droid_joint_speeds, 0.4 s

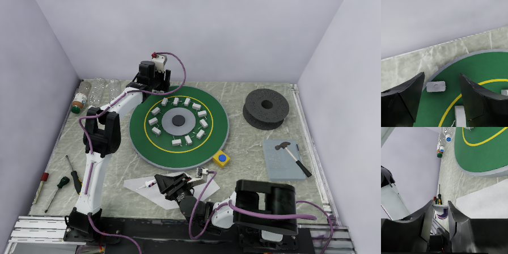R joints 80 102 25 69 48 75, 169 71 115, 84 53 -9, 12 -35 -93, 26. L joints -16 145 122 -5 1 0, 658 117 90, 85 -26 -46, -29 -96 0, 63. Camera -104 -44 867, 54 2 -84, 3 -100 0

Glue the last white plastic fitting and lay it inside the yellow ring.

[0.00, 0.00, 0.00, 0.00, 0.00, 0.00, 0.77, 0.00, 0.00, 0.00, 0.00, 0.00, 0.00, 0.27]
